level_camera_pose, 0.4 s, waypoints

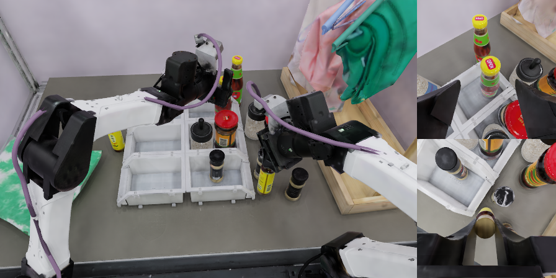R 150 612 455, -41 74 54, 80 0 60, 28. L 24 572 682, 53 27 80, 83 0 -55, 86. Camera 765, 0 76 65, 100 0 0
R537653364459574554580500560028 L506643421553527580583500445086

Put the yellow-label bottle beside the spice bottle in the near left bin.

R537633364458570557580500559000 L494640418554526580583500444087
